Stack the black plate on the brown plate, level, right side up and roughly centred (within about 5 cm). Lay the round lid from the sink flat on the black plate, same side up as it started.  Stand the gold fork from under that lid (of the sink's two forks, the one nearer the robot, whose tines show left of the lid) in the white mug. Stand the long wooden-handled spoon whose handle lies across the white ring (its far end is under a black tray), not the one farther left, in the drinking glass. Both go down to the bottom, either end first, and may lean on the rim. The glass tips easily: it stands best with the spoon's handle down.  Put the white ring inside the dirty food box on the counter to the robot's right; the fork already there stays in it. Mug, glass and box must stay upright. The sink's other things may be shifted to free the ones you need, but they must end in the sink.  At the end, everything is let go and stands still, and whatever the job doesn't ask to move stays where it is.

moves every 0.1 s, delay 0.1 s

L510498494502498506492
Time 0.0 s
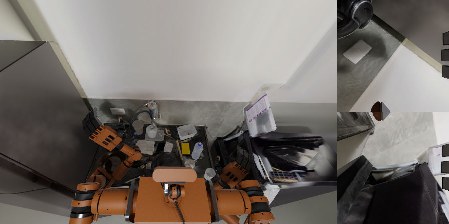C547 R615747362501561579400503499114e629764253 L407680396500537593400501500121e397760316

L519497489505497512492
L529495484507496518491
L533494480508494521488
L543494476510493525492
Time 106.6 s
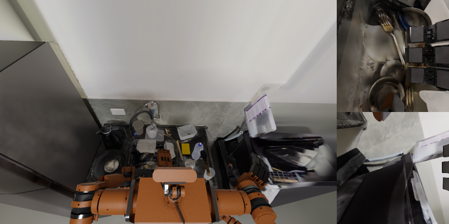C547 R628735342501561579400502499114e637747230 L495805372476594475419495558037e432757314

L500502500e500504491
L500502499
L500502500
L500502500
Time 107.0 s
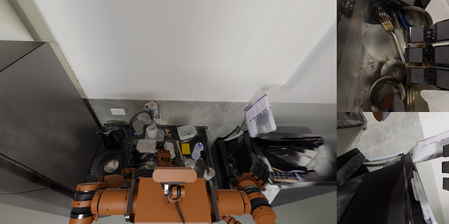C547 R628735342501561579400502499114e637747230 L495806372476594475419495558037e432758312

L500502500
L500503500
hold
Le500503492
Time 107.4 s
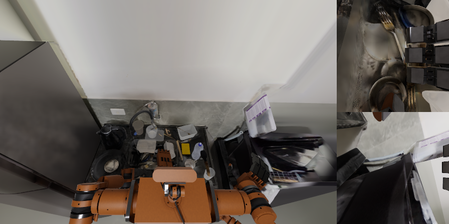C547 R628735342501561579400502499114e637747230 L495807372476594475419495558037e432758312

L500502500e500504491
L500503499
L500502500
hold
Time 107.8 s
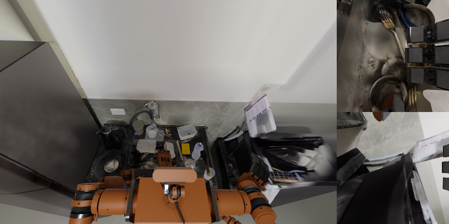C547 R628735342501561579400502499114e637747230 L495808372476594475419495559037e432759309

L500502500
L500503500
L500502500
hold
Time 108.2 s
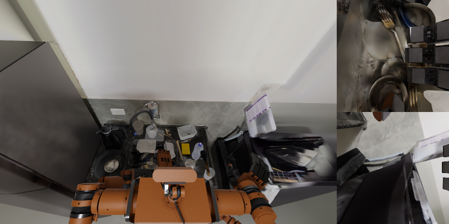C547 R628735342501561579400502499114e637747230 L495808372476594475419495558037e432759309

Le500502495
Le500502495
hold
hold
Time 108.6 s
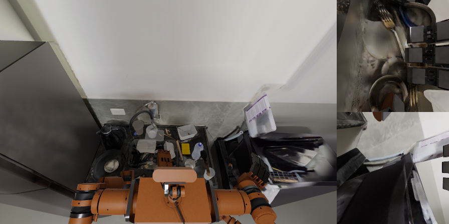C547 R628735342501561579400502499114e637747230 L495808372476594475419495558037e432759308

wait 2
L500501501
L501502503501499499500
L502501505
L503500506
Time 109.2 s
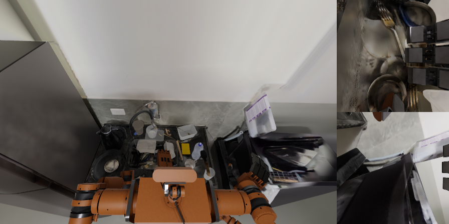C547 R628735342501561579400502499114e637747230 L495809373477594476418495558037e433759308

L504499507500500500505
L504499507500500500505
L502500505
L502500505
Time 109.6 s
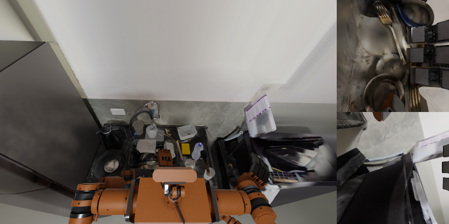C547 R628735342501561579400502499114e637747230 L496809375477594475418495558041e434758309

L502499505
L502499504
L502497503e502501496
L502496503e502501496
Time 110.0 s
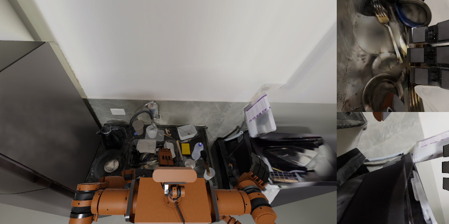C547 R628735342501561579400502499114e637747230 L497808377477594475418495558042e435758309

L501494501
L500492500
L500491499
L499492499
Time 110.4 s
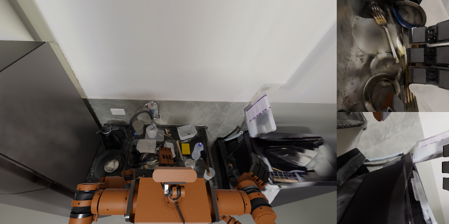C547 R628735342501561579400502499114e637747230 L498805377477594475419496558042e435758309

L499493500
L500494500500500500505
L500497500
hold
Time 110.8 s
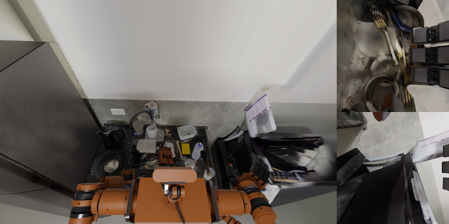C547 R628735342501561579400502499114e637747230 L498803376477594475419496558045e435758309

hold
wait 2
L499504498
L498507496499501501500
L497509496
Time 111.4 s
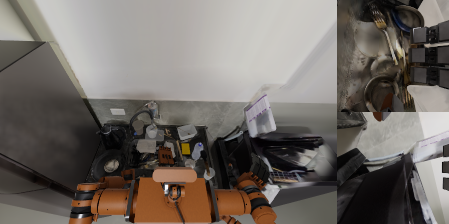C547 R628735342501561579400502499114e637747230 L497803376477594475418496558046e434758309

L498509497
L499509498
L500508499
L501505502500499500500
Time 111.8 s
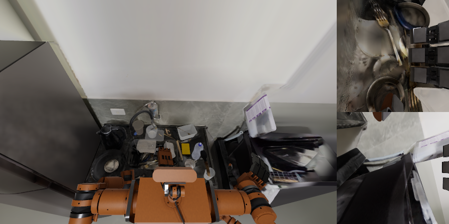C547 R628735342501561579400502499114e637747230 L496807376477594475419495558046e434758308

L502503504500498499500
L504501505500497499500
L504500506500497499500
L504499506500497499505
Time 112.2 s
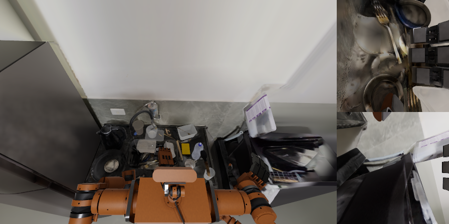C547 R628735342501561579400502499114e637747230 L498808377478594474417496555045e437757308

L504497505500497499505
L502494502
L500491499
L498489498
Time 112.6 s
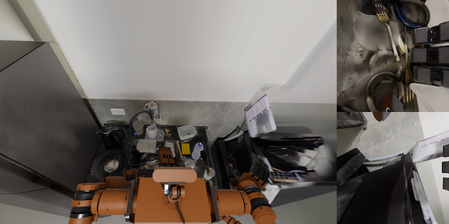C547 R628735342501561579400502499114e637747230 L499806378480594473415497553050e439756308

L496489497
L492489495498499500500
L488488494496498500500
L488490494495498500500
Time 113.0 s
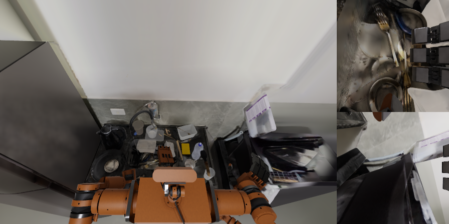C547 R628735342501561579400502499114e637747230 L496801376480594471415498553050e437757309

L488492495496499500500
L494495497
L498499499
hold
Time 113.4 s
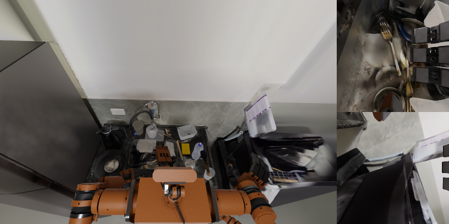C547 R628735342501561579400502499114e637747230 L492799375480592467414500551050e434758310

hold
L498500499500499500500e500499503
L491501495499496499500e495497510
L480503490497493498500e489496518
L471503486496491499500e484493525
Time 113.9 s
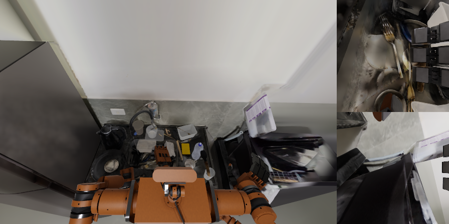C547 R628735342501561579400502499114e637747230 L490799373483592465412502548050e433757313

L463504483496490500500e482490529
L458503482496489501500e481488529
L457502483497490503500e483488526
L464501486498492504500e486489521
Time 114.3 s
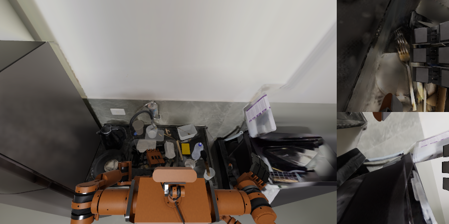C547 R628735342501561579400502499114e637747230 L472801365489589457405504532050e425753324

L476500491498495503500e492493513
L490499497e496497505
hold
hold
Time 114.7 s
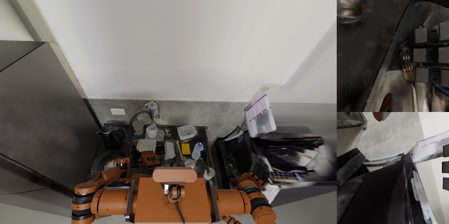C547 R628735342501561579400502499114e637747230 L466801363489588455404502528050e422751328

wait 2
L499504500
L498508499
L497510499
L497510499
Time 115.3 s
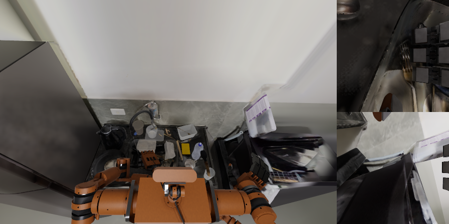C547 R628735342501561579400502499114e637747230 L465803363489589455404502528050e422752327

L499509499e498508489
L500508500e499508488
L501507500
L502506500
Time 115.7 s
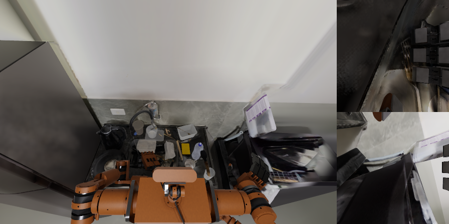C547 R628735342501561579400502499114e637747230 L465806363488589455404501528050e421754325

L505504501501501500500
L508501502
L509500502
L508500502500501499500
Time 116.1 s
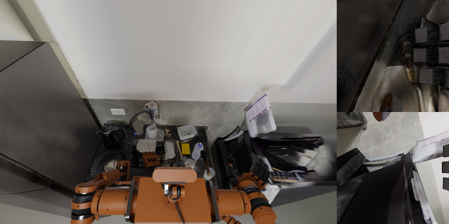C547 R628735342501561579400502499114e637747230 L467807364488589456404501529050e423754324

L508500503500502500500
L508500503
L508500502500502500500e504503494
L506500501e502504493
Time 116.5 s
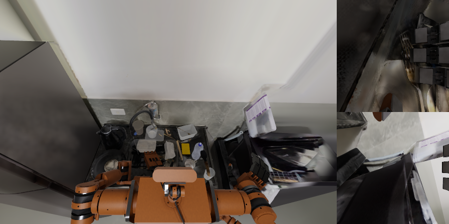C547 R628735342501561579400502499114e637747230 L470807365486589456405501531050e425754323

L504501500
hold
hold
hold
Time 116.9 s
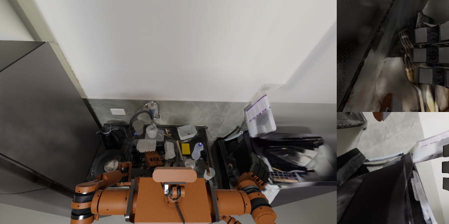C547 R628735342501561579400502499114e637747230 L471807365486589457405501532050e425754322

hold
L500498500
L500495500
L496492499499500500496
L493491499498499501500
L486492499497498502496
L480492498496498503493
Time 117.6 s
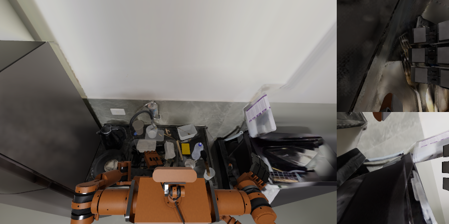C547 R628735342501561579400502499114e637747230 L470804364486588454405501532042e424754323

L477495497496497504494
L478498496496497503493
L479502495496497503500e487505497
L479504495497497503500e487506495
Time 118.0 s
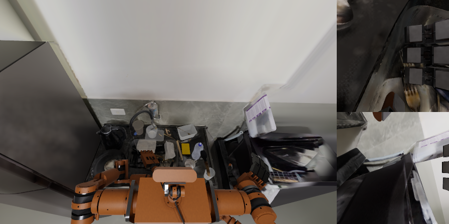C547 R628735342501561579400502499114e637747230 L459802363483584448404497527030e419754325

L483505496498498502500
L487504496
L494502498
hold
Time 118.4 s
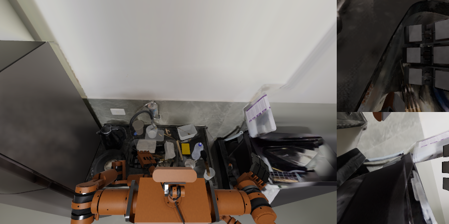C547 R628735342501561579400502499114e637747230 L454804361482582446403496526030e415755324

hold
hold
L499503500499499500500
L499506500
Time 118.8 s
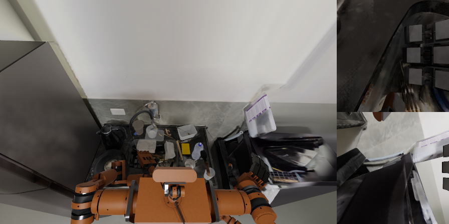C547 R628735342501561579400502499114e637747230 L454804361482582446403496526030e415755324

L500507499
L500507499
L500506500
L500505500
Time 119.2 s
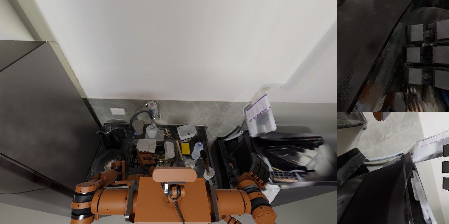C547 R628735342501561579400502499114e637747230 L454807361483582445403496525030e415755323

L500504500
L500504500
L500502500
hold
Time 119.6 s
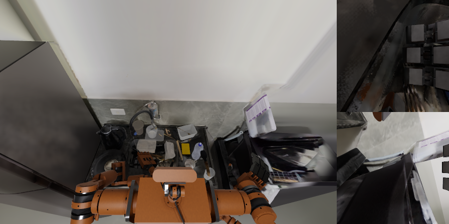C547 R628735342501561579400502499114e637747230 L454808361483582445403496525030e415756323

hold
hold
L502501500500500501500
L503501500
L505501500
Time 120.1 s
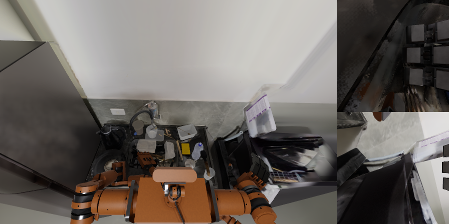C547 R628735342501561579400502499114e637747230 L454809361482582445403495525030e416756322

L507501500
L509501500
L509500500501501500500
L509500500
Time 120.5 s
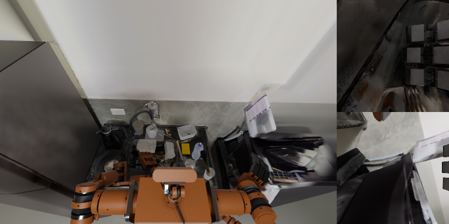C547 R628735342501561579400502499114e637747230 L457809361482582445403495525030e419756322

L508500500
L509500500
L509500500
L509500499
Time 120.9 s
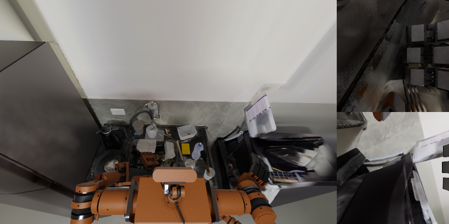C547 R628735342501561579400502499114e637747230 L460809361481582446403495525030e422755321

L509500500
L509500500500501500500
L509500500
L508500500
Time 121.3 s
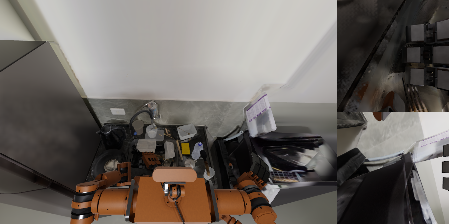C547 R628735342501561579400502499114e637747230 L464809361481582446404495526030e425755320

L506500500e505502494
L503500500e502503494
hold
hold
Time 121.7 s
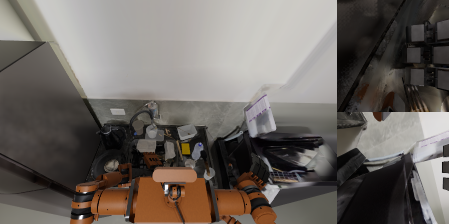C547 R628735342501561579400502499114e637747230 L466809361481582446404495526030e427756319

hold
L500500500500502499500
L500501501
L499501502500503499500
L499501502501505499500
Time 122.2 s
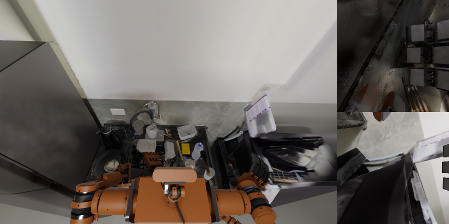C547 R628735342501561579400502499114e637747230 L466809361481582446404496528030e426756319

L498501502501505498500
L498501502501505498500
L498501502501505498500
L499501502501505498500
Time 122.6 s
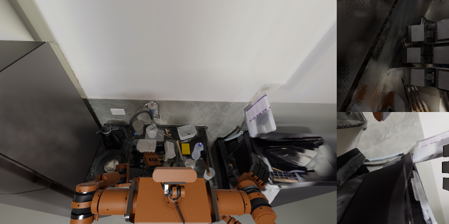C547 R628735342501561579400502499114e637747230 L466809362479584449406498535030e421757320

L499501502500504499496
L498501501500504499500
Le494503496
Le498503496
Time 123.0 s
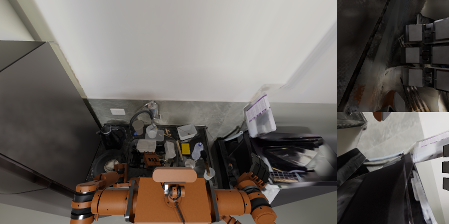C547 R628735342501561579400502499114e637747230 L465810363478584451408499540025e418757320

hold
hold
hold
hold
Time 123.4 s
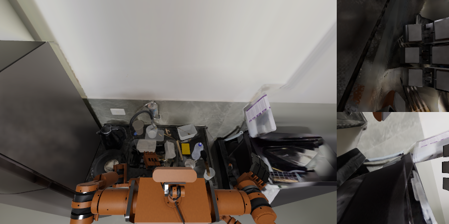C547 R628735342501561579400502499114e637747230 L465810363478584451408499540025e417757319

hold
hold
L500498500
L500495501500499500500
